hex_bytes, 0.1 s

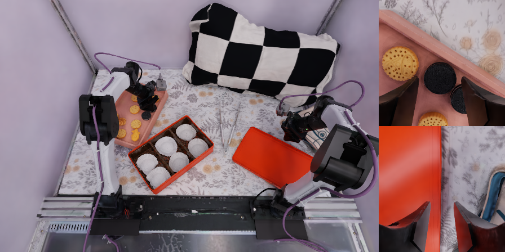R 402 783 411, -41 86 29, 55 -2 84, 34. L -195 800 595, 55 82 15, 24 1 -97, 55. Camera 857, -2 86 51, 100 2 0

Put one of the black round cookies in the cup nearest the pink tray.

8008008008008008009F7800800800800800800648
